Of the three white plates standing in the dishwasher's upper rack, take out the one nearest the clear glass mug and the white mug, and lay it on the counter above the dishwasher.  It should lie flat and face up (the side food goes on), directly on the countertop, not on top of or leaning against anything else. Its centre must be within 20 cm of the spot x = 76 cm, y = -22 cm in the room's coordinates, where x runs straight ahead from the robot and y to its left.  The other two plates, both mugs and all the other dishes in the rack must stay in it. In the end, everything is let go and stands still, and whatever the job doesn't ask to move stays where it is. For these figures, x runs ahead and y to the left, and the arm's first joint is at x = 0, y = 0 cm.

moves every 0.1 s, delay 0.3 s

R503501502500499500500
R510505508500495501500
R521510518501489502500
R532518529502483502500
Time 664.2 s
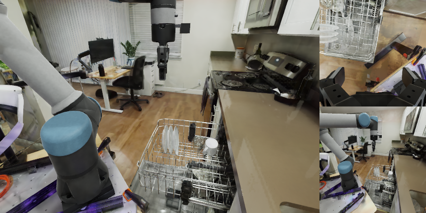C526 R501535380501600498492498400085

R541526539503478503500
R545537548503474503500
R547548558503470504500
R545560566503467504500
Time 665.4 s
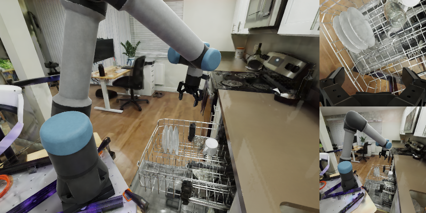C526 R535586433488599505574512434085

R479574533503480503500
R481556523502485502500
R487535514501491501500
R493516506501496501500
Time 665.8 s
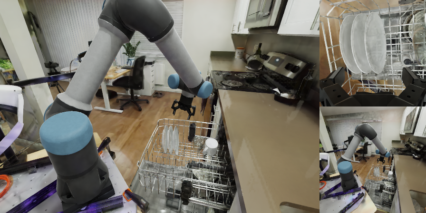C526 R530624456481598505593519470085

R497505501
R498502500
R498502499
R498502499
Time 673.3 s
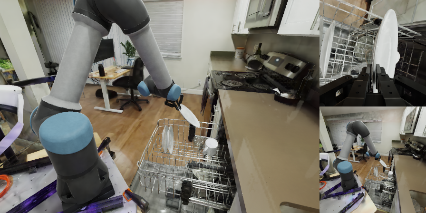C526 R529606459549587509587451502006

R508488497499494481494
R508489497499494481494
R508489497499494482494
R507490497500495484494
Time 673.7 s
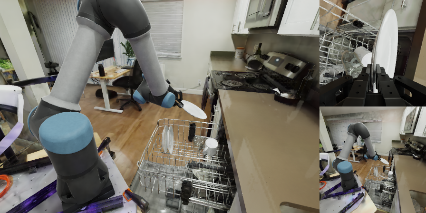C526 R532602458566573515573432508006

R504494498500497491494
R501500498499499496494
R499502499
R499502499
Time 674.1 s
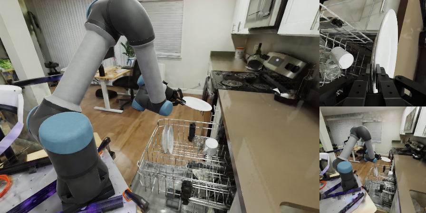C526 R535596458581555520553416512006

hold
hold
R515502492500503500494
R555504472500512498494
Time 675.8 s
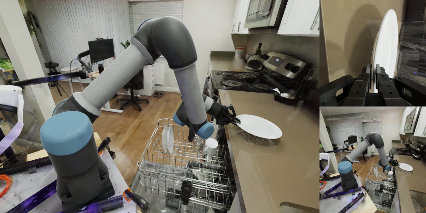C526 R596600408586544475543410490006

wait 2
R502506500
R503512499
R502511499
R502510499
R503511500
R503510500
R501507500
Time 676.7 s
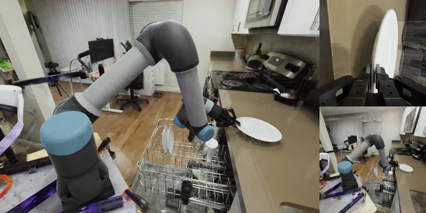C526 R597604407586544475543410490006

R500504500
R500503500
hold
R500499500
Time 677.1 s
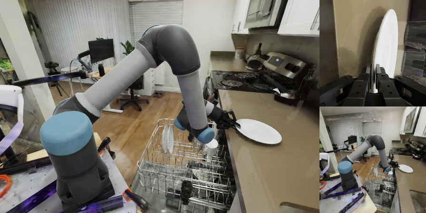C526 R598607407586544475543410490006

hold
R499497501500499500514
R499495501
R495494501500500500511
R492494502
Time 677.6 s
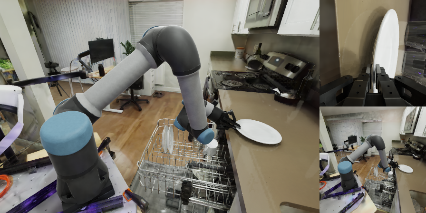C526 R598607407586544475543410490006

R487495504500500500504
R485497505500500500507
R489498503500500500507
R489496503
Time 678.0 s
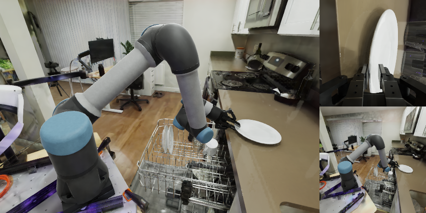C526 R597606408586544475543410490016

R488495504
R489495504
R490494504500500500506
R489492504500500500506
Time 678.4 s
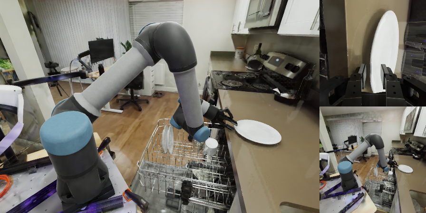C526 R592605409586544475543410490023

R490493503500500500505
R490492503500500500511
R490490503500500500511
R487487504500500500511
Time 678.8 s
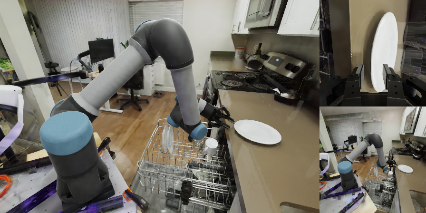C526 R589604410586544475543410490029

R488487504
R491491503
R491491503500500500540
R490489503500500500540
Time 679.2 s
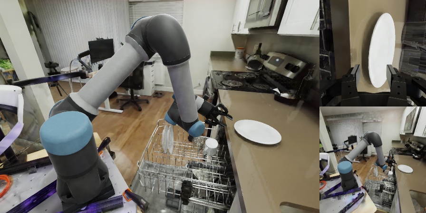C526 R585600411586544475543410490040

R488486504500500500540
R488486504500500500533
R492491503500500500521
R495495501500500500510
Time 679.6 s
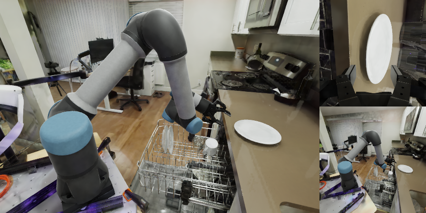C526 R582597412586544475543410490058

R498499500
hold
hold
hold
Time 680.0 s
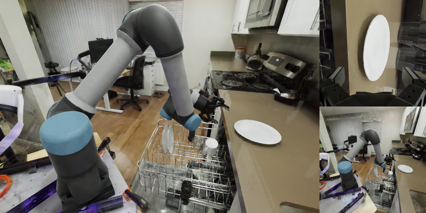C526 R580594413586544474543410490085

hold
hold
hold
hold
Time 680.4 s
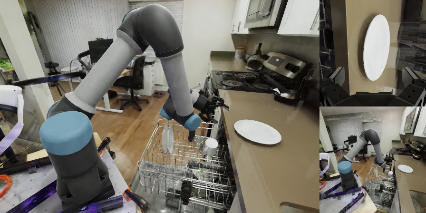C526 R579594413586544474543410490085

hold
hold
hold
hold
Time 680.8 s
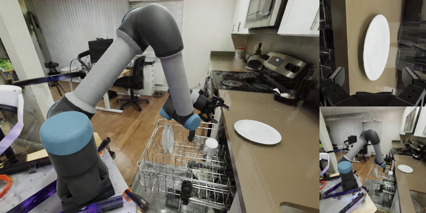C526 R579594413586544474543410490085

hold
hold
hold
hold
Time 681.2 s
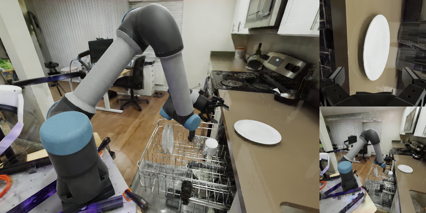C526 R579594413586544474543410490085

done
